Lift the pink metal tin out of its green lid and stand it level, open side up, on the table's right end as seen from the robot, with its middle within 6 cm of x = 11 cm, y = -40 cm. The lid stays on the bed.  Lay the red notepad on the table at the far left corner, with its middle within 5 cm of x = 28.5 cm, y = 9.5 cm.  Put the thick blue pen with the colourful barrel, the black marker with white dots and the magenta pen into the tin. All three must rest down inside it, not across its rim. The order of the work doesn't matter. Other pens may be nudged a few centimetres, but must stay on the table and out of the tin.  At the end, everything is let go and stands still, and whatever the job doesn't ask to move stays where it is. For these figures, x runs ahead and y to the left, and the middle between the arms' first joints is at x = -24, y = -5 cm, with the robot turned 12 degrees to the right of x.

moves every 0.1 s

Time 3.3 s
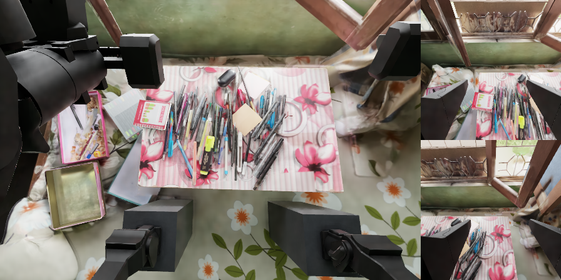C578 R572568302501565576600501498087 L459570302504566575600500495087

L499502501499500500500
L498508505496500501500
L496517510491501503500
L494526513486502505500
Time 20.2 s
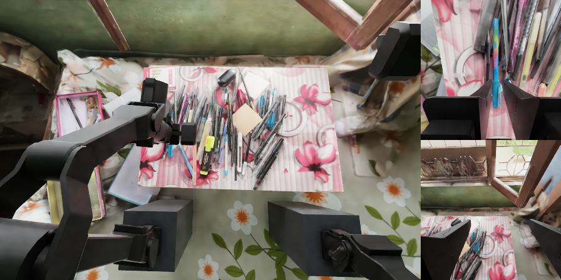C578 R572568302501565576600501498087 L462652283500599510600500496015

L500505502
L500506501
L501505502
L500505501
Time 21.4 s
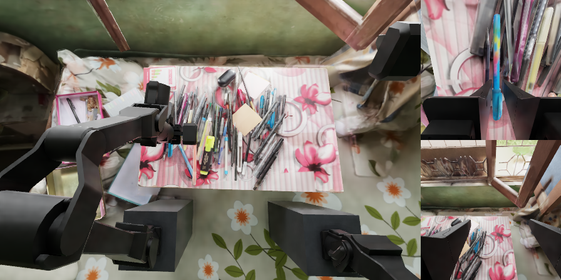C578 R572568302501565576600501498087 L462658285500599510600500496015

L500503502
hold
hold
hold
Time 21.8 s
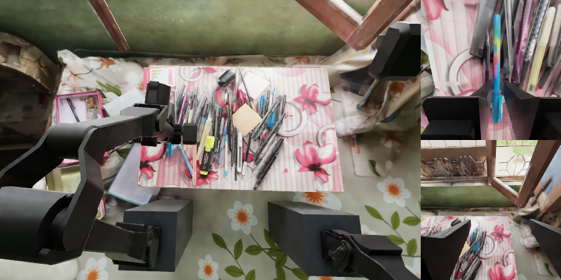C578 R572568302501565576600501498087 L462658285500599510600500496015

hold
hold
hold
hold
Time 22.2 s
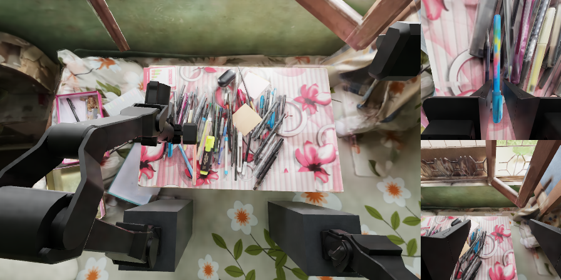C578 R572568302501565576600501498087 L462658285500599510600500496015

hold
L501500499500500500485
L500500499500500500485
L500501499500500500492
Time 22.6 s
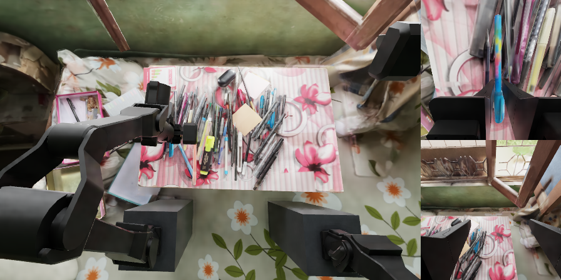C578 R572568302501565576600501498087 L462658285500599511600500496009

L500501499500500500492
L500500499500500500492
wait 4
L500492501
L500473502
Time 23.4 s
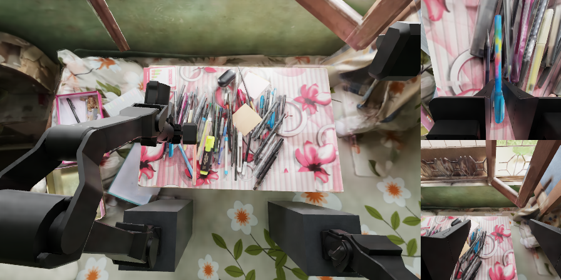C578 R572568302501565576600501498087 L462656285500599511600500496009

L500457502
L500461500
L500481500
L500495501
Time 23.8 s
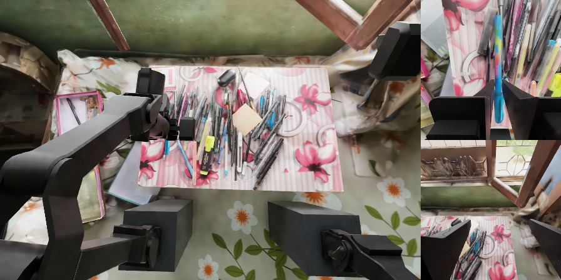C578 R572568302501565576600501498087 L462645285500599510600501496009

hold
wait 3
L498500501
L492501502
L483503502501499500492
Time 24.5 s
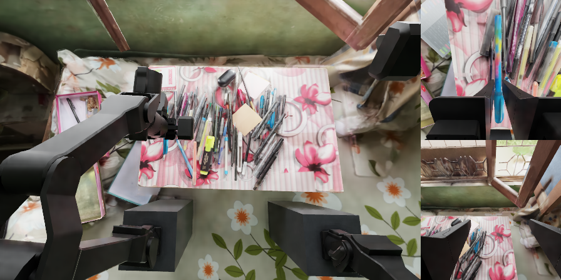C578 R572568302501565576600501498087 L460645285500599511600501497009

L475504503501498499492
L467506501502498499492
L459506500502498500492
L452507497503498501492
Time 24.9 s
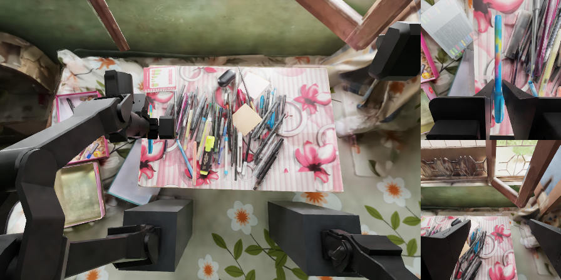C578 R572568302501565576600501498087 L446647286500599514600500500009

L447508493503497501492
L443509488504497501492
L440509481504497502492
L439509475504497503492
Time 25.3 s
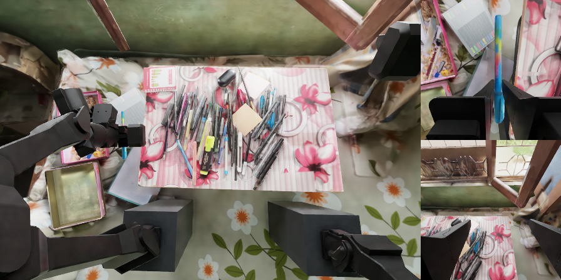C578 R572568302501565576600501498087 L424651281499598519600501504009

L439509469504497504492
L441509464504496504492
L444508458504496505492
L448508453503497506492
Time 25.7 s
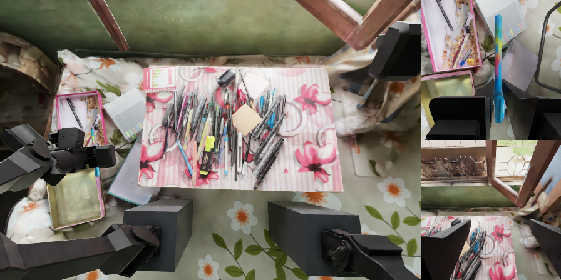C578 R572568302501565576600501498087 L401654267492597525599506510009

L453507449502497507492
L459507447502496507492
L466506447501496508492
L472505448500497508492
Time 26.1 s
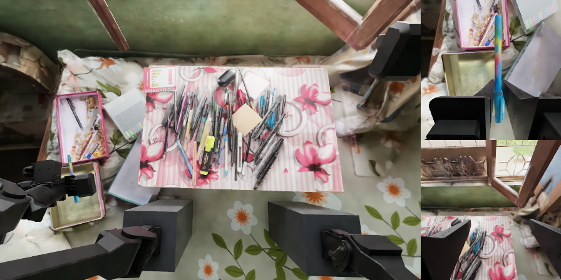C578 R572568302501565576600501498087 L385657247482594527598515515009

L479505450499497507492
L483504454499497506492
L488503461499498505492
L492503468499499504492
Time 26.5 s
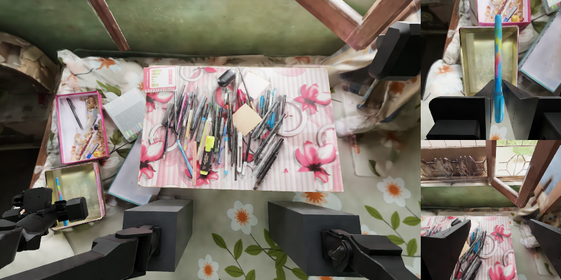C578 R572568302501565576600501498087 L379658230473593526596523518009

L495502477499499503492
L498501486
L500501495
hold
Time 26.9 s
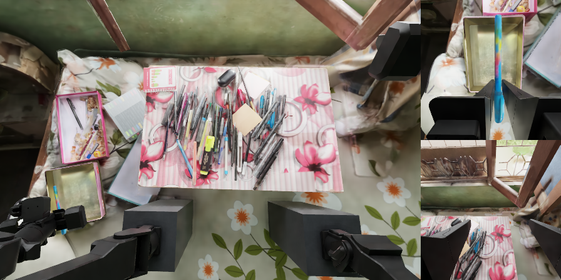C578 R572568302501565576600501498087 L378659225471592525595524519009

hold
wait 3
L498503501
L494513505
L488526509499499500492
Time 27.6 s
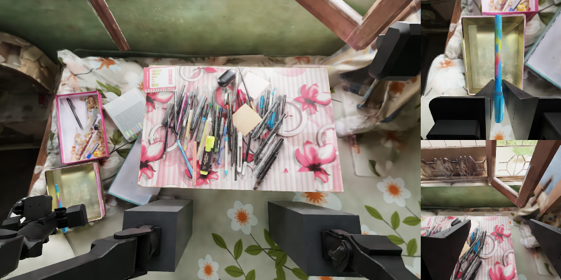C578 R572568302501565576600501498087 L377661226472592526595524518009

L485539513
L486548515499499501492
L490553516499499501492
L495554516
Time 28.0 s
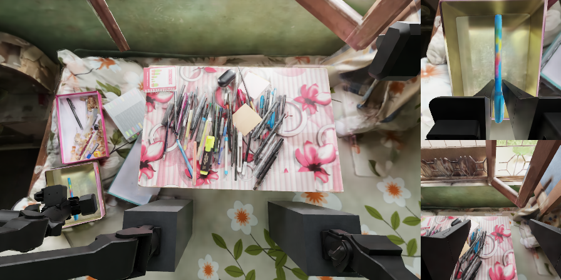C578 R572568302501565576600501498087 L373681233471593524595525519009

L500550514499498500492
L503540510
L503524506
L501510502
